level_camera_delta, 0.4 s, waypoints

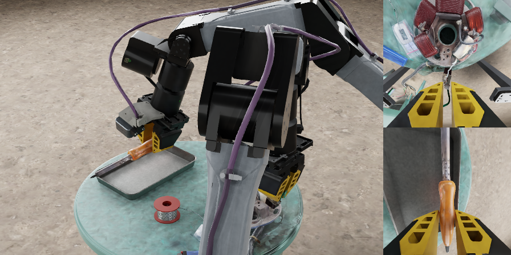R -80 603 1048, -31 95 3, -71 -25 66, 23. L 140 564 820, 5 100 -3, 71 -1 71, 9. Camera 642, 0 48 88, 100 0 0

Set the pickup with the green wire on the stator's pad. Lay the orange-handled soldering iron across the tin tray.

R501503501500500500488 L500500500500500500491
